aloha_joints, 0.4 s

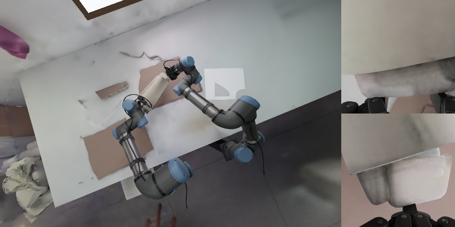R joints -67 -137 -66 -45 110 -87, 812 -12 116, 21 44 -87, 88 30 36, 0. L joints -76 -112 -97 -62 90 77, 615 316 119, 0 1 -100, -90 -44 0, 48. Camera 409 122 1238, 8 -3 -100, -37 -93 0
[-1.327, -1.950, -1.685, -1.078, 1.576, 1.344, 0.55, -1.176, -2.392, -1.155, -0.777, 1.914, -1.524, 0.00]

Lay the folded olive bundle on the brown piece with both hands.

[-1.371, -1.993, -1.651, -1.063, 1.571, 1.321, 0.55, -1.203, -2.411, -1.144, -0.770, 1.927, -1.543, 0.00]
